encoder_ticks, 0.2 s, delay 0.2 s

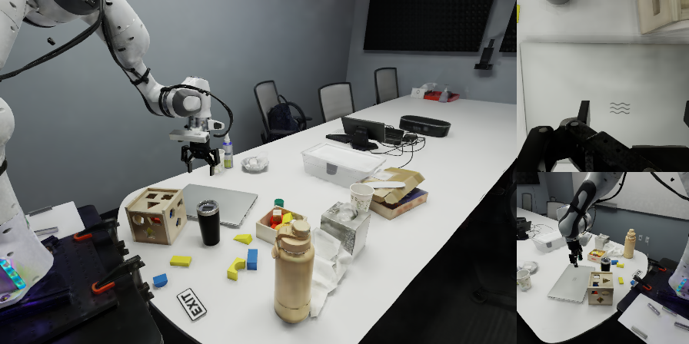R joints 35 40 -15 -108 10 138 -18, 553 206 169, -12 -9 -99, -53 85 -1, 88. Camera 118 -656 629, 58 69 -44, 76 -64 -2
2446,2499,1881,820,2160,3618,1845,88

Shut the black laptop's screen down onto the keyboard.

2445,2501,1882,822,2161,3618,1844,88
